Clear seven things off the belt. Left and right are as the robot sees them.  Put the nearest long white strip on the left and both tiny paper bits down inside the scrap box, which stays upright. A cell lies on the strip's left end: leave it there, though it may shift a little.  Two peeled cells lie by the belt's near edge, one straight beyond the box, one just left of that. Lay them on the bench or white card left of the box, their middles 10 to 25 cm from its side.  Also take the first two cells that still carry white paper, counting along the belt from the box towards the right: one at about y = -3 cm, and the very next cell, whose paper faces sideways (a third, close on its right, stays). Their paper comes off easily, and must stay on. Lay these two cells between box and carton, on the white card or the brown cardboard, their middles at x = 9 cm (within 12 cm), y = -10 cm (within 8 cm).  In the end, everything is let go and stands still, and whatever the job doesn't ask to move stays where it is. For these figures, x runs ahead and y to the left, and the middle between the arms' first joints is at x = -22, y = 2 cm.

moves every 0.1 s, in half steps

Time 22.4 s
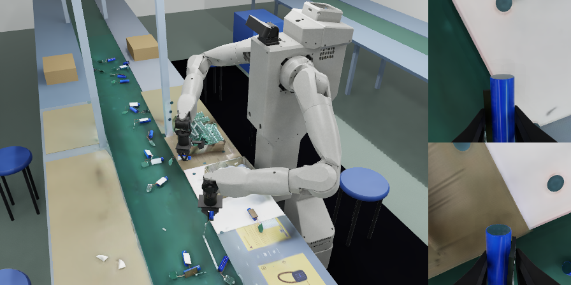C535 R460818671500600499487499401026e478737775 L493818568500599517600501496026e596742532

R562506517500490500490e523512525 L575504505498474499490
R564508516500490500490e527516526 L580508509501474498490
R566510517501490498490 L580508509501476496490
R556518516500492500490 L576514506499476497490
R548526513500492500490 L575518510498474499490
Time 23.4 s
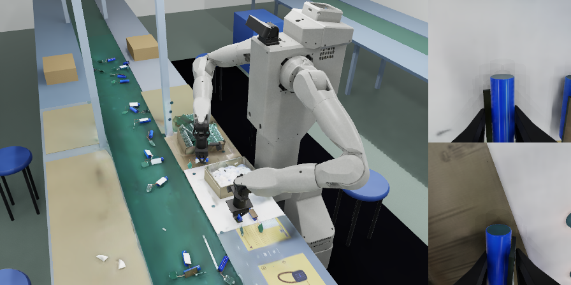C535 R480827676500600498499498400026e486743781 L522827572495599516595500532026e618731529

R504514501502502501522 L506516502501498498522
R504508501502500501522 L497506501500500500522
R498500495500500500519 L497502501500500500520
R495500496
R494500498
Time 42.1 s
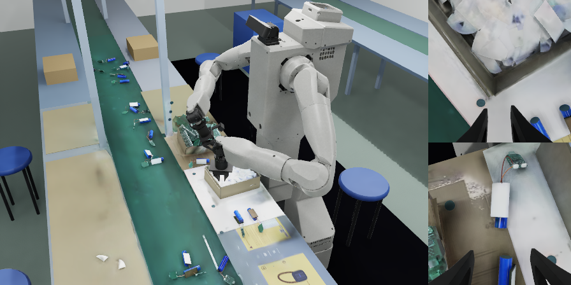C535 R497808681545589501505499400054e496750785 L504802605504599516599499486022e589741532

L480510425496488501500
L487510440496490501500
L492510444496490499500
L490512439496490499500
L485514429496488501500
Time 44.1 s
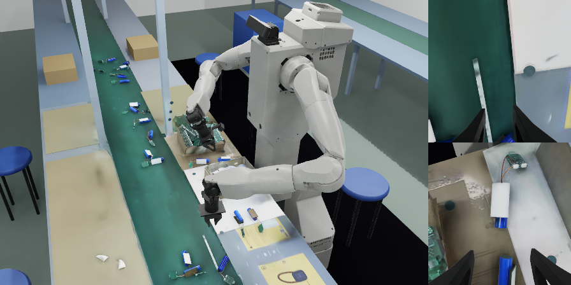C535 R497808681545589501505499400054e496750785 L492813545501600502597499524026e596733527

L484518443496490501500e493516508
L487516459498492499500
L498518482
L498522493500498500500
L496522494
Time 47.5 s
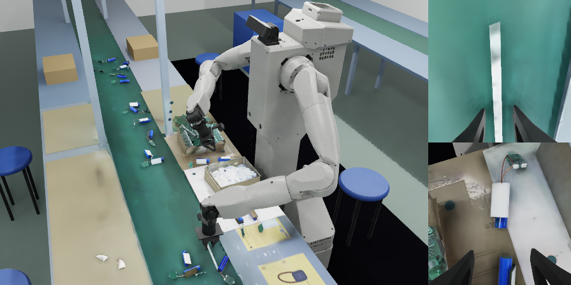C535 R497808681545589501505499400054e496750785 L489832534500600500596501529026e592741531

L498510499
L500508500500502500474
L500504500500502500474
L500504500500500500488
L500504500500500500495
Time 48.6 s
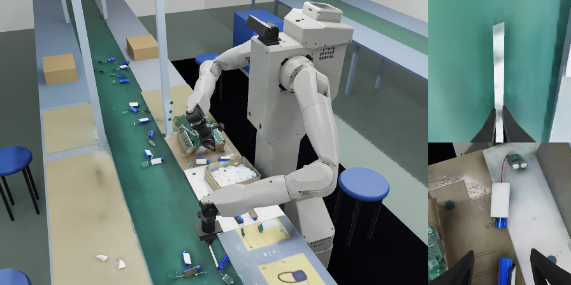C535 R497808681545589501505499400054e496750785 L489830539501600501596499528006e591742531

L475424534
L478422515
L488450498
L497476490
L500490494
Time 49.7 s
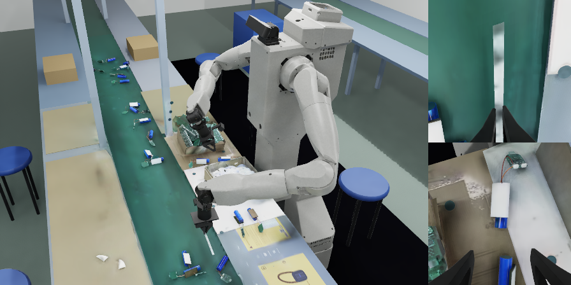C535 R497808681545589501505499400054e496750785 L485819542500600500596500528006e590738530

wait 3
L505476515500504500495
L511452529500508500495
L521440560500516500495
L527438580499522502495
L526456583499522502495
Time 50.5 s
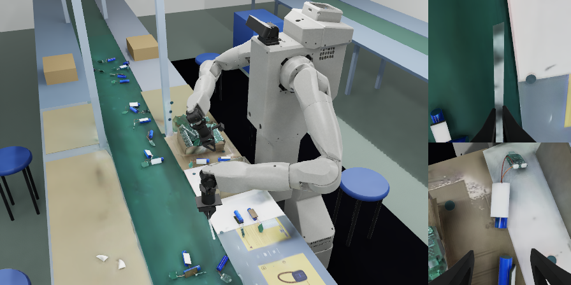C535 R497808681545589501505499400054e496750785 L490807556500600500599500516006e593735528

L527480575500518500495
L527490569500516500495
L518494546500512500495
L519496549500512500495
L521498554500514500495
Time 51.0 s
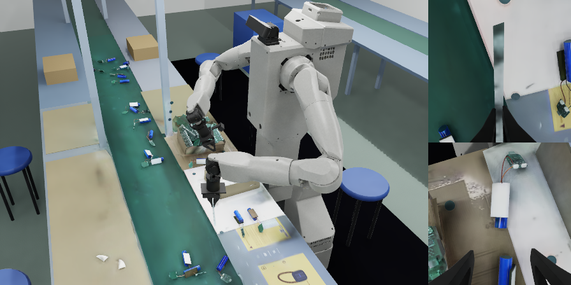C535 R497808681545589501505499400054e496750785 L495804569499600499600501504006e594734528

L527496573503518499495
L520500552501512498495
L516500552500512500495
L518498564500516500495
L525496579502520501495
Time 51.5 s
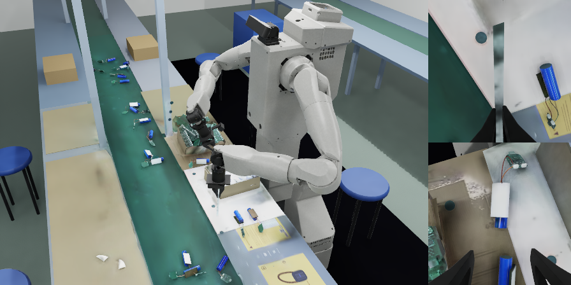C535 R497808681545589501505499400054e496750785 L501803583500600498600500491006e593736529

L514496558504512501495
L513496553502512501495
L517496559500514500495
L525494574502518501495
L515496560504514499495
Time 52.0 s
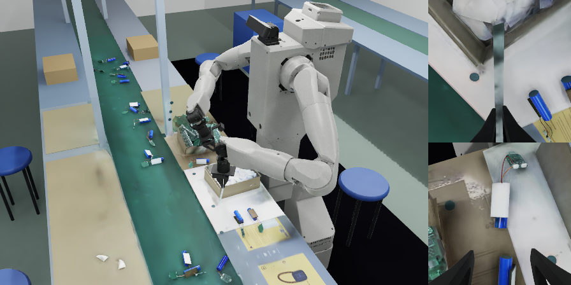C535 R497808681545589501505499400054e496750785 L507803598500600500598500479006e590740530

L513496553502512501495
L517496559500514500495e470506506
L523492574500518500495e463506508
L510490556502514501495
L500488553502512505495
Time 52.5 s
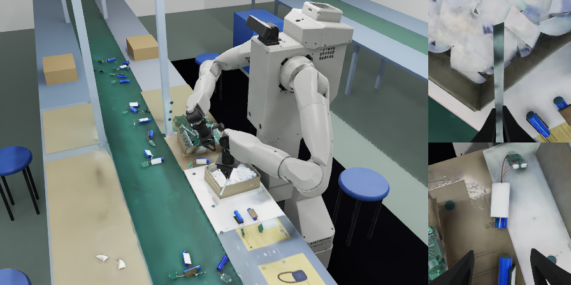C535 R497808681545589501505499400054e496750785 L511802612501600500595499468006e584742533

L513492560501514503495
L525494574500518500495e455512514
L517494561502514501495e459502509
L505494553501514503495
L504498554501514504495
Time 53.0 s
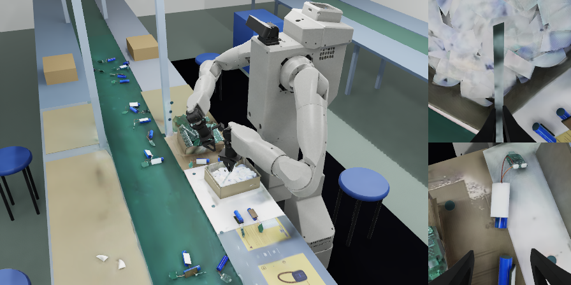C535 R497808681545589501505499400054e496750785 L515801624499600499590500457006e577745535

L521508573502518501495
L521506560503512499495e456508516
L514522550503510499495e461506516
L502536541499510502495
L500540542501510504495
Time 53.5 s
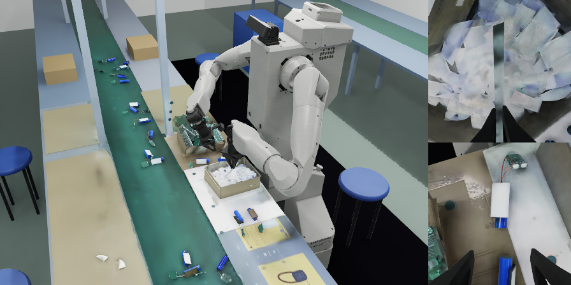C535 R497808681545589501505499400054e496750785 L519807636499600499586500448006e569749540

L511546540502508501495
L513552528
L502534511501502498516
L501512504501502498516
L501500504500502500513
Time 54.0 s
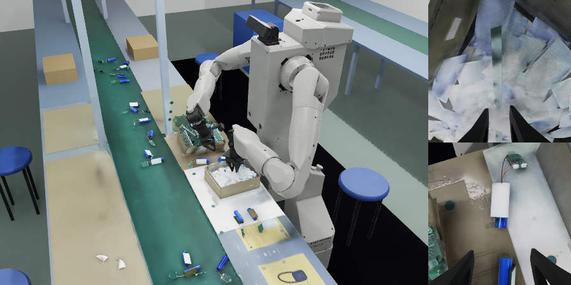C535 R497808681545589501505499400054e496750785 L522815640500600499585500447020e568753544

L499498504
L499498504
L499498504
hold
L497480501
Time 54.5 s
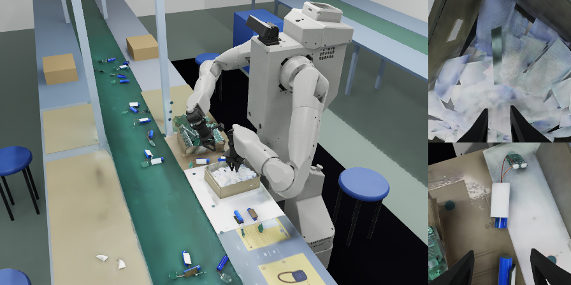C535 R497808681545589501505499400054e496750785 L522815641500600499584499446021e568753544

L499462502
L497436501502500501513
L494418498501498503513
L494422498499498502529
L495434496499500502523e464456483
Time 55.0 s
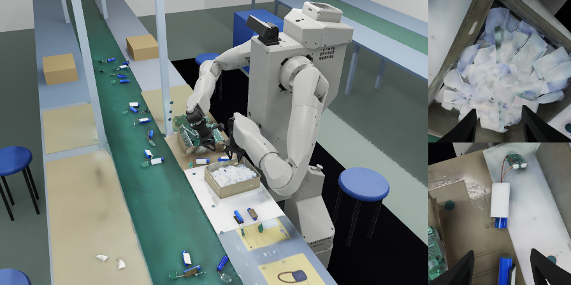C535 R497808681545589501505499400054e496750785 L521799642500600500584500445048e563749542

L499466497500500500512e475466487
L494484494
L497498497
L501504496
L501504496
L503504497
hold
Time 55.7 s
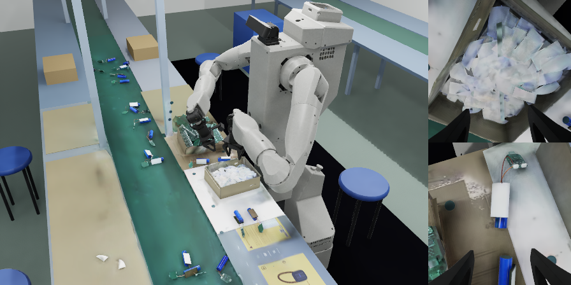C535 R497808681545589501505499400054e496750785 L521795641500600500584500445055e560745541

hold
hold
hold
hold
hold
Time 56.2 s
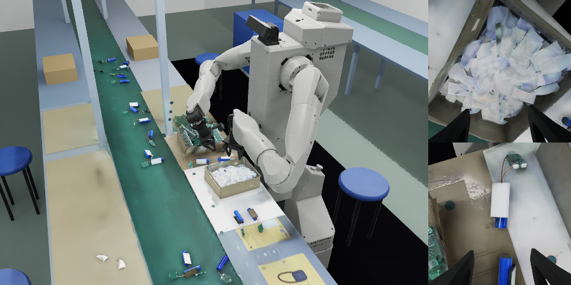C535 R497808681545589501505499400054e496750785 L521795641500600500584500445055e560745541

hold
hold
hold
hold
hold
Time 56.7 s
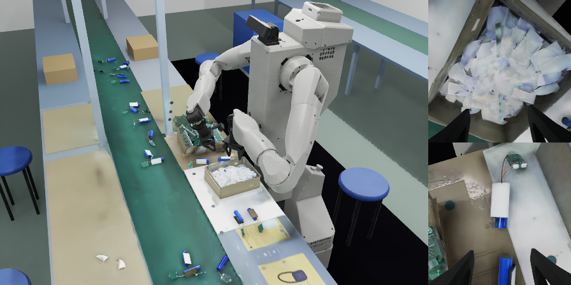C535 R497808681545589501505499400054e496750785 L521795641500600500584500445055e560745541

hold
hold
hold
hold
hold
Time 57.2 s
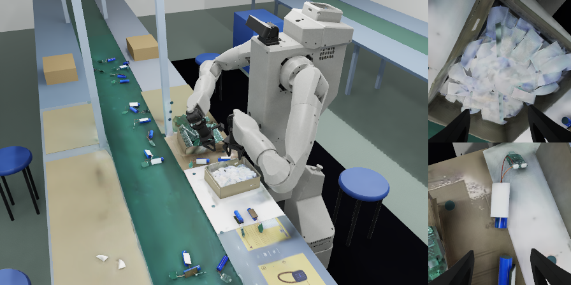C535 R497808681545589501505499400054e496750785 L521795641500600500584500445055e560745541

done
